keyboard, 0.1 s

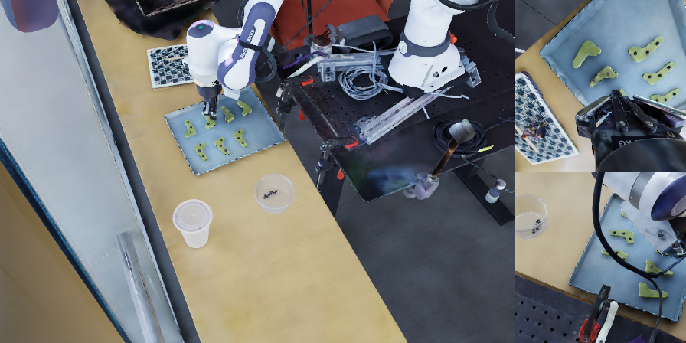R -137 1212 1072, 2 100 -1, -13 -1 -99, 5. Camera 1241, 0 82 58, 100 0 0

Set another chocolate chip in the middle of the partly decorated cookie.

> x5
